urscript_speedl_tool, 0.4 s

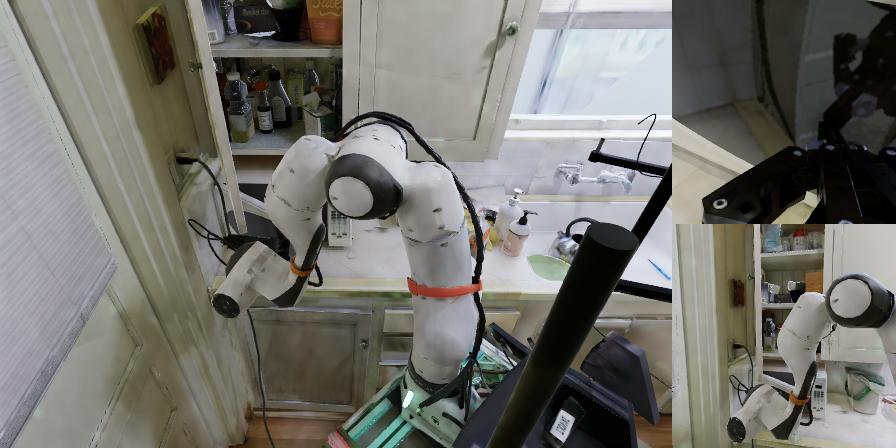R -177 793 874, 20 34 92, 98 -3 -20, 0. Camera 940, 0 62 78, 100 0 0

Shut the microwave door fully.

speedl(in_tool([0.072, 0.060, 0.190, 0.32, 0.05, -0.11]), a=5)
rq_move(254)
